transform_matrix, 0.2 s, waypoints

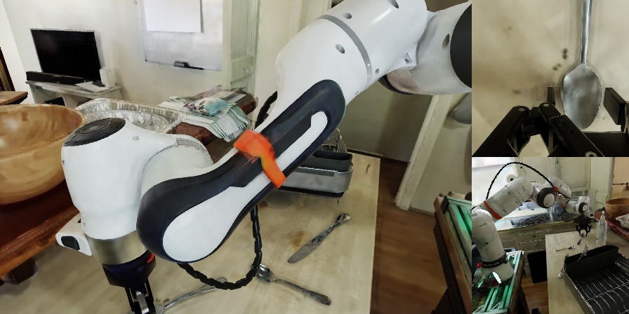R 638 396 18, -3 -4 -100, -83 56 0, 52. Camera 384 605 480, 36 -81 -46, -91 -42 3
matrix: -0.564 -0.825 -0.027 0.638 -0.824 0.565 -0.038 0.396 0.047 0.001 -0.999 0.018; gripper: 0.052

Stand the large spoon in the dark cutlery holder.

matrix: -0.565 -0.825 -0.028 0.638 -0.824 0.565 -0.038 0.397 0.047 0.001 -0.999 0.018; gripper: 0.011
